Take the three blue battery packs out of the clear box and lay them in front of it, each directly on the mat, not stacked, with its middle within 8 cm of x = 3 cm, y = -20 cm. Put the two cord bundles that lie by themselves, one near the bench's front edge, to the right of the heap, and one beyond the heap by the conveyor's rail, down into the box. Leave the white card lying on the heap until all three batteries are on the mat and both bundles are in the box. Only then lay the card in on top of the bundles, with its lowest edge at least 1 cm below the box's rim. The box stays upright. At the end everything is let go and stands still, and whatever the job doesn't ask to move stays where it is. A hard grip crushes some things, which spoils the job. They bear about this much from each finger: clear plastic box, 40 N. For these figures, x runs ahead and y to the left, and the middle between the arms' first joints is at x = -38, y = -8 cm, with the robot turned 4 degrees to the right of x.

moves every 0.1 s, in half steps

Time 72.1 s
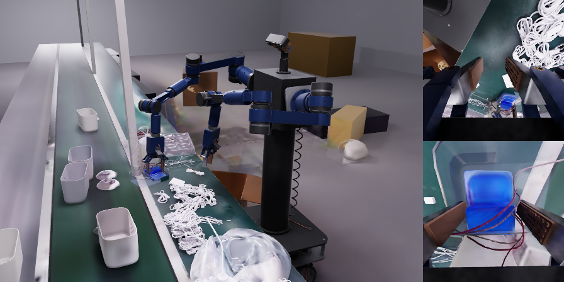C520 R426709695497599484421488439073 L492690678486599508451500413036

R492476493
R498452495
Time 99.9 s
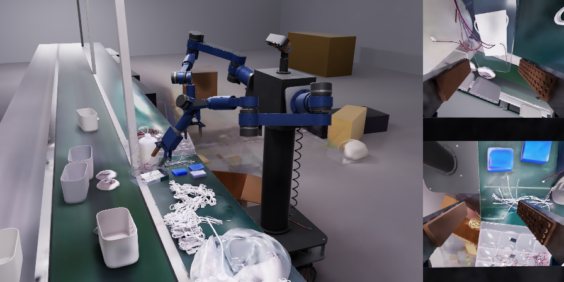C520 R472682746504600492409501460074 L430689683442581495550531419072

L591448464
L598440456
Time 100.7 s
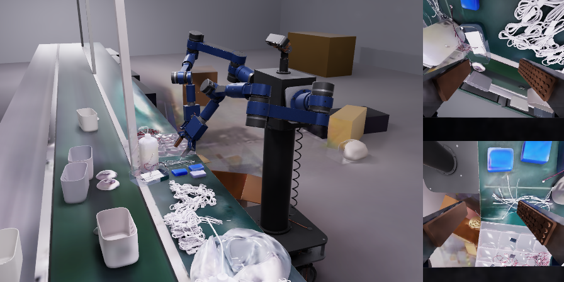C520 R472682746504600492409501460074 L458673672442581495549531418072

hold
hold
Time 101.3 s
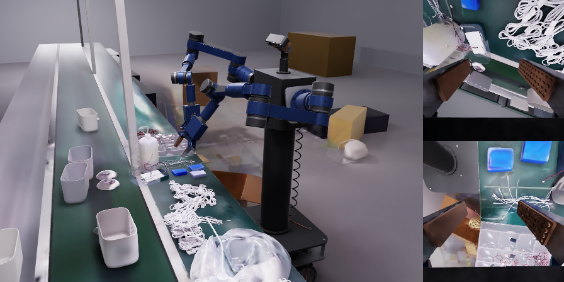C520 R472682746504600492409501460074 L458672672442581495549531418072

hold
hold
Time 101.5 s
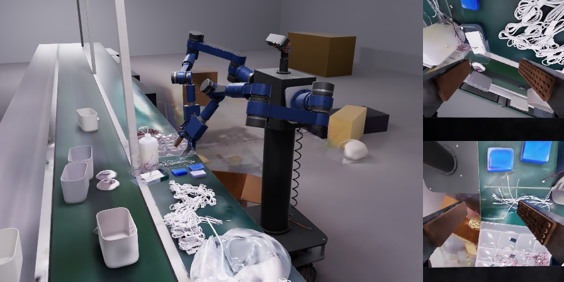C520 R472682746504600492409501460074 L458672672441581495549531418072

hold
hold
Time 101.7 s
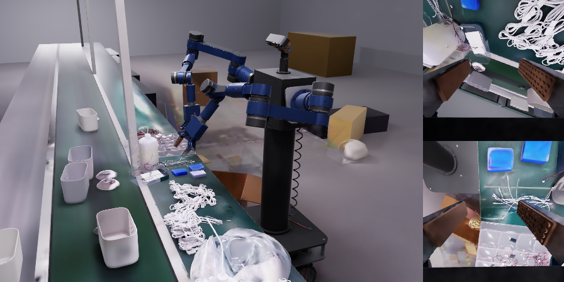C520 R472682746504600492409501460074 L458672672441581495549531418072

hold
hold
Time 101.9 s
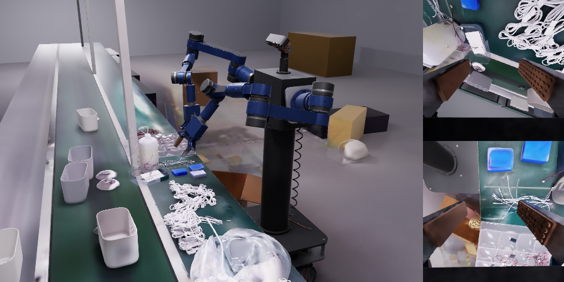C520 R472682746504600492409501460074 L458672672441581495549531418072

done
